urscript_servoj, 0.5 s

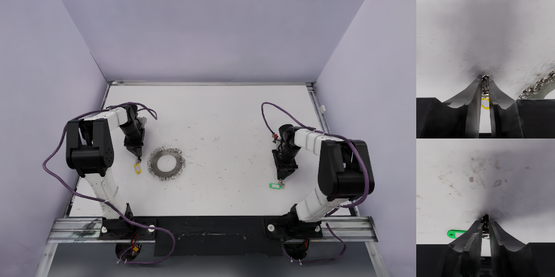R joints 1 97 50 -48 0 0, 208 -299 13, -8 0 -100, 2 -100 -1, 7. L joints 3 115 75 -50 0 2, 321 321 17, 0 0 -100, 2 -100 0, 7. Camera -112 9 851, 52 0 -86, -1 -100 0
servoj([0.0191, 1.6881, 0.8711, -0.8349, -0.0033, 0.0006]) # right
rq_move(234) # right
servoj([0.0482, 2.0027, 1.3097, -0.8771, 0.0079, 0.0297]) # left
rq_move(234) # left

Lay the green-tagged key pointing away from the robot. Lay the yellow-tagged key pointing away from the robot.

servoj([0.0094, 1.6845, 0.8955, -0.7934, -0.0033, -0.0020]) # right
rq_move(183) # right
servoj([0.0482, 2.0027, 1.3097, -0.8807, 0.0079, 0.0266]) # left
rq_move(184) # left
